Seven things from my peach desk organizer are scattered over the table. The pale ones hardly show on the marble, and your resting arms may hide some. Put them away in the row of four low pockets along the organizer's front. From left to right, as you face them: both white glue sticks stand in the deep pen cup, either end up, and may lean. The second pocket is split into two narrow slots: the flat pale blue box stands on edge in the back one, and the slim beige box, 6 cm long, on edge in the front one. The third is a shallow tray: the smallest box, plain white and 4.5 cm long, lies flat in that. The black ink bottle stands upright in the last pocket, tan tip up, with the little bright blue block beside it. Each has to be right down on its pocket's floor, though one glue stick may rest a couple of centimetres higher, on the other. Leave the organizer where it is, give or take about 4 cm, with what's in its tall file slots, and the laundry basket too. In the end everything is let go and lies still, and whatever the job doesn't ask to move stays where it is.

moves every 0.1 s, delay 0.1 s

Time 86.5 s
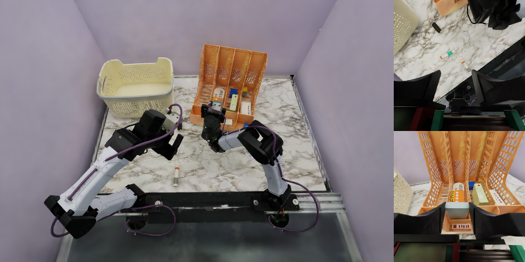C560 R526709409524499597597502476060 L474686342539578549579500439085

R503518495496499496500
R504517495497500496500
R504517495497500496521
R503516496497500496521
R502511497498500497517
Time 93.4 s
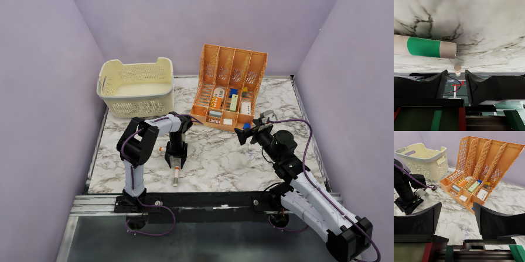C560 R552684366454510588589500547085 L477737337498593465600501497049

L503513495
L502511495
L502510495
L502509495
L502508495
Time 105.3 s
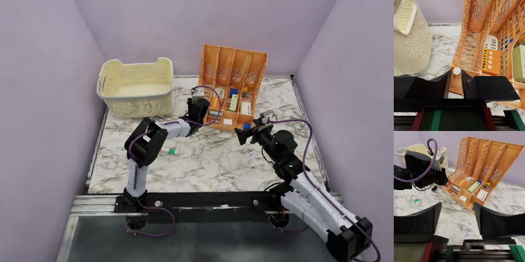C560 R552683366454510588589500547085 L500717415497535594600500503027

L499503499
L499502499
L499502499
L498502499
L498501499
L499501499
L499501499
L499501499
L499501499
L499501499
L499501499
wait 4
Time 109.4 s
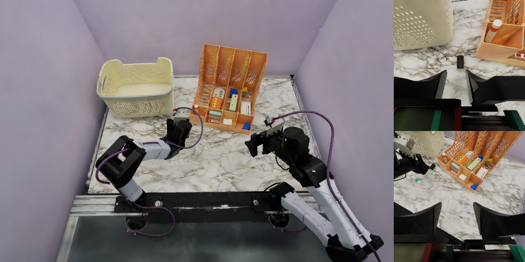C560 R561683351458542581589500546085 L477724388492542590599509505052

R500502500 L508490501507501492500
R500502501 L509491502507502492500
L509492502507502492500
L509491502507502492500
L510490503506502493500
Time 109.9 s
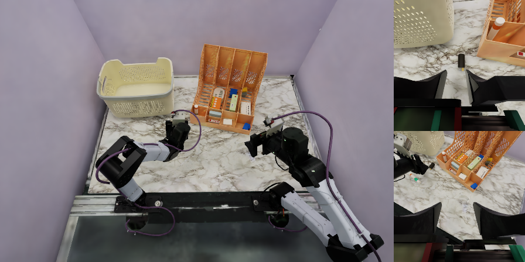C560 R561684350459543580589500546085 L476725386492540591600508506052

L511488504506502493500
L511488505505502493500
L511489504505502494500
L511489504505502494500
L510490504504502494500
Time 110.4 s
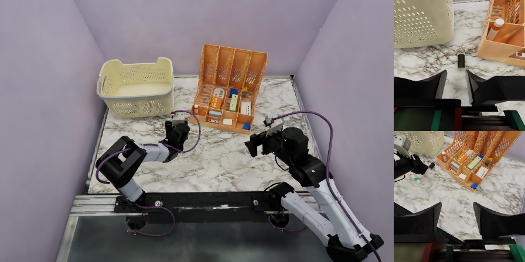C560 R561684350459543580589500546085 L477725387492539592600506506052

L508492503503501495500
L505495502502501496500
L504497501
L503498500
L502500499
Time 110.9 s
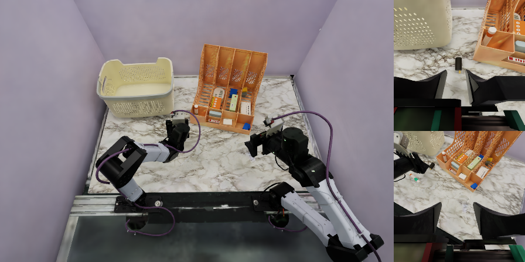C560 R561684350459543580589500546085 L478723388494535593600502505052

hold
hold
hold
hold
hold
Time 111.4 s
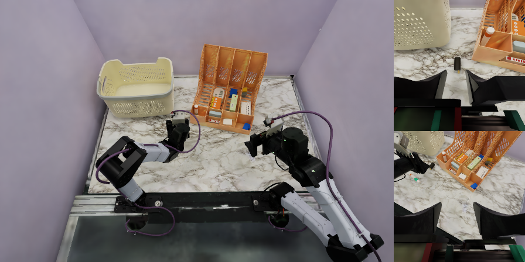C560 R561684351459543580589500546085 L479723388496536593600501504052

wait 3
L498507508
L497515515
L497515515
L496521517499501502500
L496517518
L498515520
L498512518
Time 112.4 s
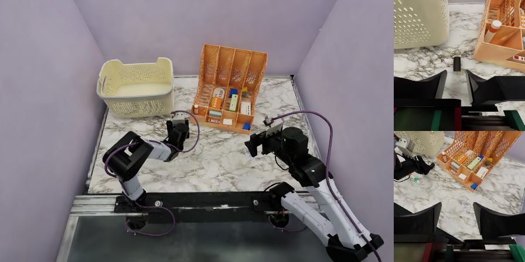C560 R561684351459543580589499546085 L479729390497537593600500503052

L500507517
L501503518
L501502518503499500500
L500504518
L500505516
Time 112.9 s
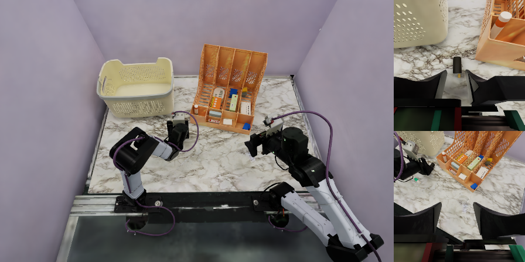C560 R561684351459543580589499546085 L478734393497538593600501503052

L499506515
L499504513
L499502512
L499499512
L499499511
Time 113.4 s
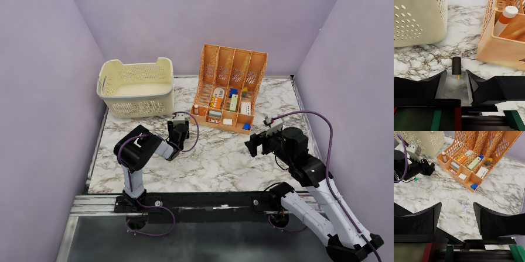C560 R561684351459543580589499546085 L479736394497537593600501503052

L498499511
L498500510
L498500509
L499500505
L500500502
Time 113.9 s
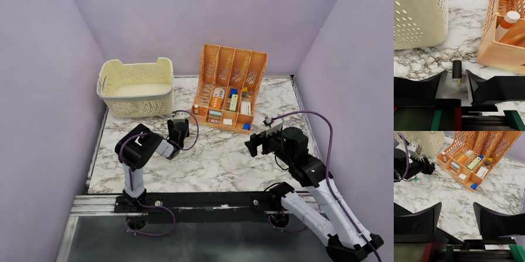C560 R561684351459543580589499546085 L478736397496536593600501504052

hold
hold
hold
L500500500500500500494
L500500500500500500494
L500500500500500500488
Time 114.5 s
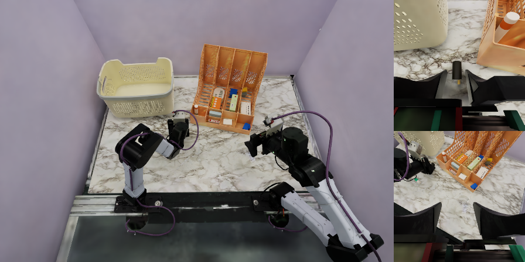C560 R561684351459543580589499546085 L478736397496536593600501503049

L500500500500500500488
L500500500500500500488
L500500500500500500488
L500500500500500500488
L500500500500500500488
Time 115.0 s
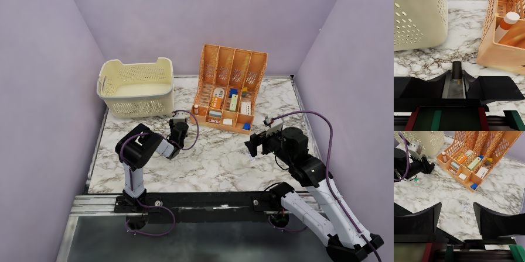C560 R561684351459543580589499546085 L478736397496536593600501503030

L500500500500500500491
L500500500500500500493
L500500500500500500494
L500500500500500500494
L501488499499500499504
L501475499
L509461493494498497500
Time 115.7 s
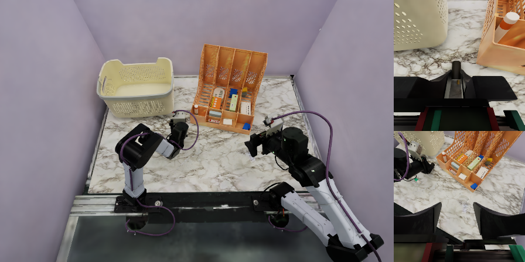C560 R561684351459543580589499546085 L478735397496536593600502503025

L517448488490496494500
L527454480484493492500
L530472469477491492500
L517500466477491497500
L510515460473489499500
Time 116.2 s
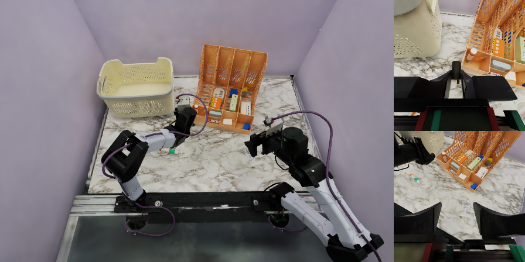C560 R561684351459543580589499546085 L490714398499543590599489506025

L511517458472488497500
L521509458471487495500
L527507458470487493500
L526512454468487493500
L523516451467487494500
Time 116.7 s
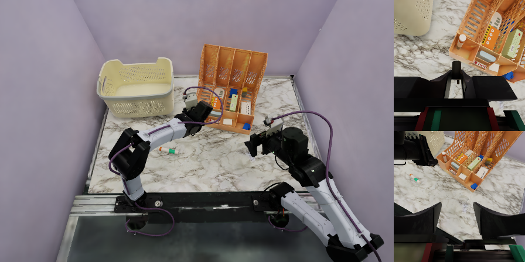C560 R561684351459543580589499546085 L502713390497565576596482520025

L523516449466487495500
L524513448467488494500
L525510448467488494500
L524509447467488494500
L525508448467488495500
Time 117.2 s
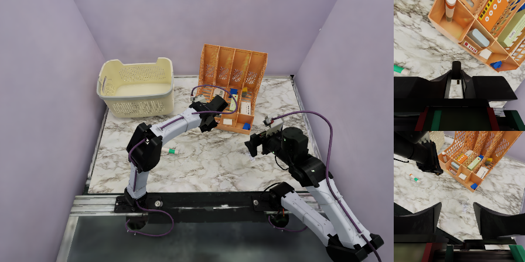C560 R561684351459543580589499546085 L516714380500586551590478537025

L525508448467488495500
L525508447467488495500
L526508446467488495500
L526508446467488495500
L528508447467489495500
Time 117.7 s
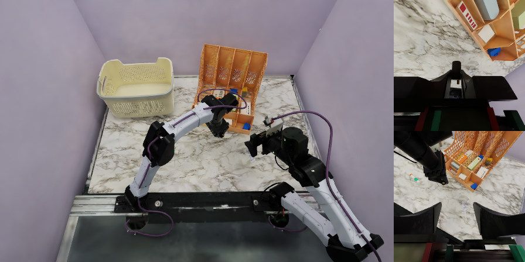C560 R561684351459543580589499546085 L531715370509597523582480554025

L528509447467489495500
L529510448467489494500
L528513450467489495500
L526515452469490495500
L518511461476492498500
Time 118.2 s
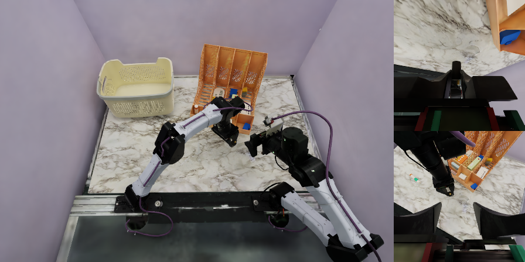C560 R561684351459543580589499546085 L544720360521598495573488567025

L510514467481494500500
L505517474486496501500
L502522478489497502500
L499522479490498503500
L499520481492499503500
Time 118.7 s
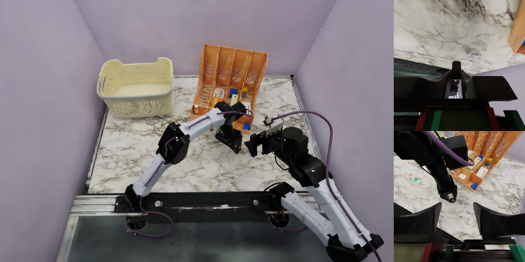C560 R561684351459543580589499546085 L549725354526595482568495573025

L498517482493499503500
L496517482493499504500
L495517482493500505500
L495515482493500505500
L495514482493500505500
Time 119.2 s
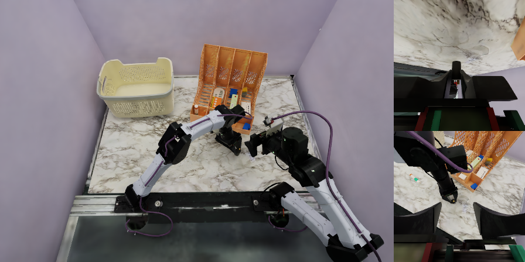C560 R561684351459543580589499546085 L550729354528594482568495573025

L494514481493500505500
L493515481493500505500
L493513481493500505500
L493511481493500505500
L494508481493500505500
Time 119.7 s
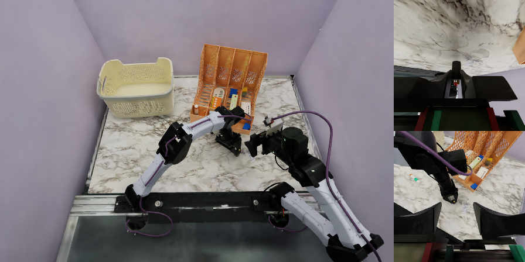C560 R561684351459543580589499546085 L550731354528594482568494573025

L493507481493500505500
L492507481493500506500
L492508481493500506500
L493507482494500505500
L493505486495500505500
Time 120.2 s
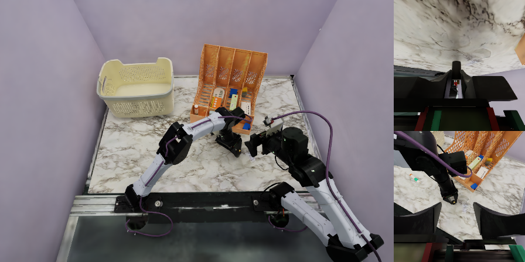C560 R561684351459543580589499546085 L551732353528594480568496573025

L494503491496500504500
L496499497
L498498501
L500498503
L501497504
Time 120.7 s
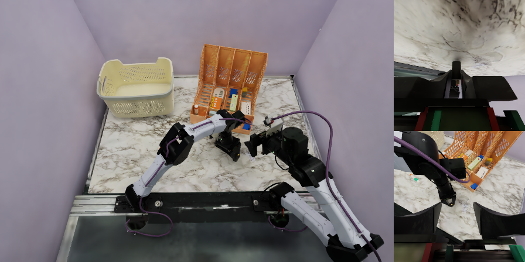C560 R561684351459543580589499546085 L549734349523594475568503573025

L503497504
L503497504
L502497502
L501499502
hold
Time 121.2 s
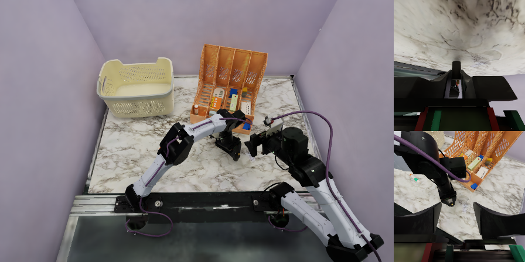C560 R561684351459543580589499546085 L549733349524594476568502573025

hold
L500503500
L500505500
L500507500
L500508500
L500508500
L499508500
L499508500500500500526
L499508500500500500526
L499507499500500500521
L499506499
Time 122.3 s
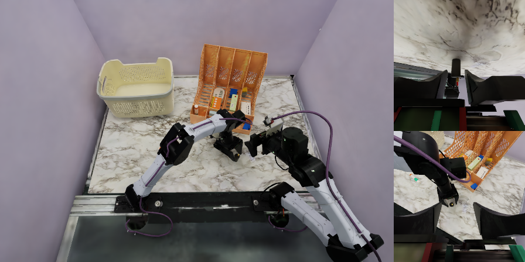C560 R561684351459543580589499546085 L549734349524594476568502573049

L499503499
hold
hold
hold
L500498500
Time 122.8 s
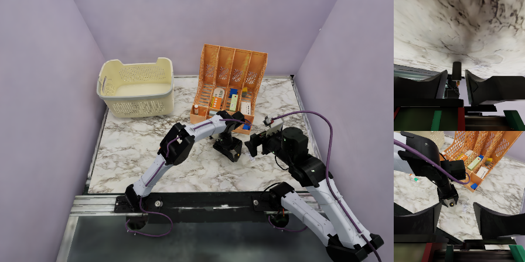C560 R561684351459543580589499546085 L549736349523594476568502573049

L500498500
L500498500
L500498500
hold
L500498500
hold
hold
L500498501
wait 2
L501498501
L501488501
L501479501
L500465501
L498454501
L482458501500497501500
L465466501500495503500
L463476501499495504500
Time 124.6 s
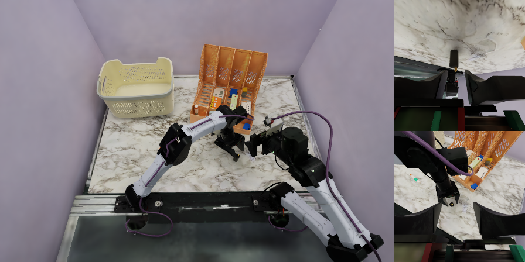C560 R561684351459543580589499546085 L549726350525594477568500573050

L458483506500494503500
L458490510502493502500
L450500508502493504500
L463497510504494502500
L466495514506495500500
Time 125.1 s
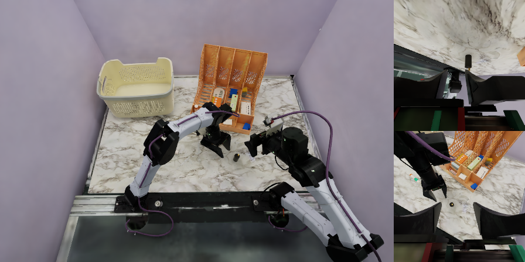C560 R561684351459543580589499546085 L532723349522594475561507579050

L465496514506495500500
L456499513505495501500
L463498513505496501500
L463497514506496501500
L462499512506496501500
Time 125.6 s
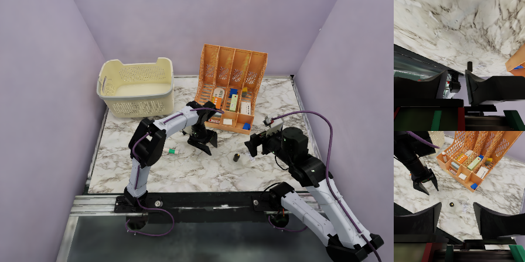C560 R561684351459543580589499546085 L519722353523595479554506584050

L455501510505495502500
L461500510505496502500
L461499512506496502500
L461500511505497503500
L453502509504496504500
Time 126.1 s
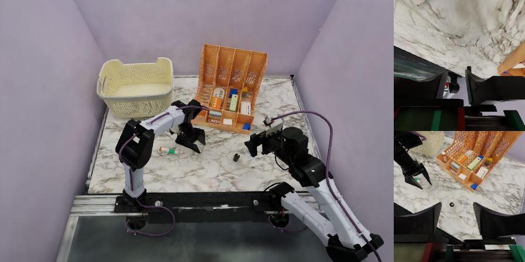C560 R561684351459543580589499546085 L505722355524596483547504588050

L461501509504497503500
R497509496499504500467 L459502508504497504500
R495518493498507500467 L459502507504497503500
R493527491497511500476 L452503508504496504500
R500523495498514500500 L459502507504497504500
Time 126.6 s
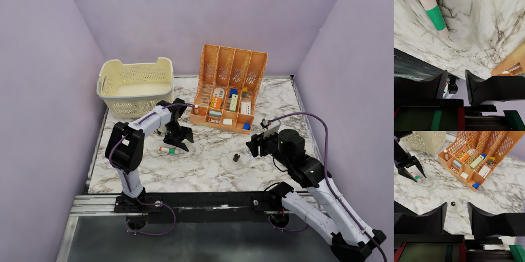C560 R558687348458545579588499548053 L490723358523596486539504592050

R503524498499519501500 L459502507504497504500
R503525498500523501500 L458503506503498504500
R500533495500525501500 L451504506503496505500
R502527498500522501500 L458503506503497505500
R506527501500525501500 L460503504503498505500
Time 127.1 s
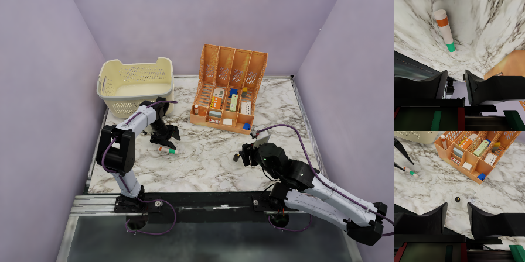C560 R553699343466549580592499539053 L475723361522597490531502595050

R508523502501525501500 L464503503502499504500
R505523499502523501500 L463504502502499504500
R505524497501519500500 L464503502501498505500
R509521499502518500500 L471503500501500505500
R512514500502515499500 L479501500501501504500
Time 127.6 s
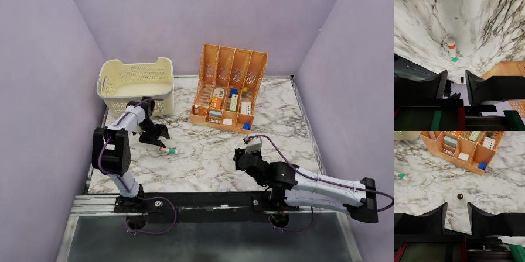C560 R550708341481551584598501521053 L463724363521598493525501597050

R512511500502513498500 L482502499501501504500
R512510500502511497500 L483501498501501503500
R512510500502509497500 L483501498501500503500
R511508499503508497500 L482501498500500504500
R512508499503508496500 L483502499500500504500
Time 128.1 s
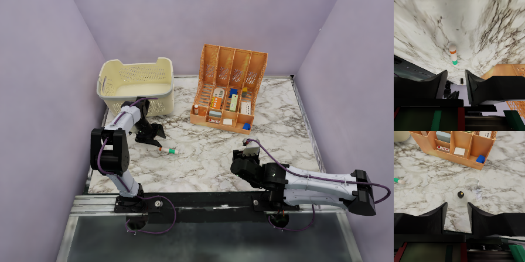C560 R549712341488552584599503512053 L458724364521598495524500597050

R512509499502508495500 L484502499500500504500
R513509500502507494500 L485502498500500503500
R514505501503506495500 L488502498500501503500
R513500502504505496500 L491502497500501503500
R514499502504504496500 L493502497500501503500
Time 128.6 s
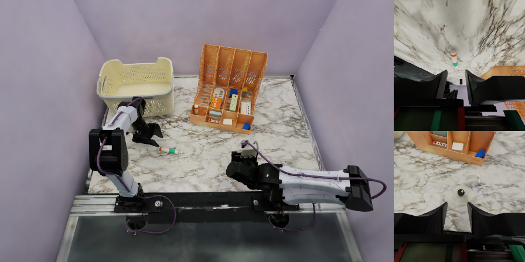C560 R549715340492554584600502508053 L455724364520598496522500598050

R514499502504504495500 L493502497500501503500
R514499502504503495500 L493502497500501503500
R513500502503503495500 L494501498500501503500
R510500502502502496500 L495500499
R506500501501501497500 L497500499
